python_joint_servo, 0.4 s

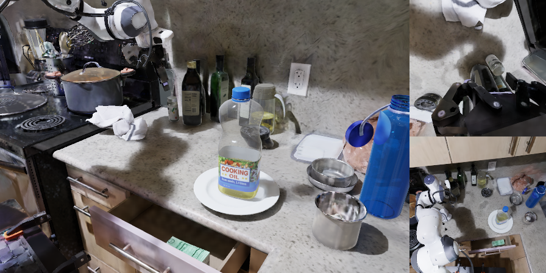R joints 32 38 -20 -81 7 133 43, 763 200 326, 29 -5 -96, 50 86 11, 71. Camera 14 -646 624, 69 59 -42, 65 -76 0
arm.servo_j([0.558, 0.666, -0.357, -1.419, 0.124, 2.321, 0.750])
arm.gripper.move(0.071)

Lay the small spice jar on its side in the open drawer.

arm.servo_j([0.548, 0.802, -0.353, -1.228, 0.147, 2.252, 0.829])
arm.gripper.move(0.070)
